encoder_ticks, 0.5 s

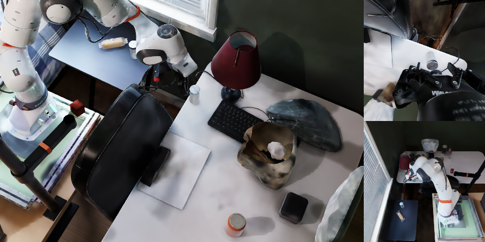R joints -37 27 -17 -125 10 165 10, 515 344 43, 25 8 -97, -32 95 0, 87. Camera 907 -527 1541, -20 42 -88, 90 44 0
1623,2355,1858,630,2162,3922,2167,87

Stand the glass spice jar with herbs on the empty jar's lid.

1568,2472,1909,714,2187,3959,2139,88
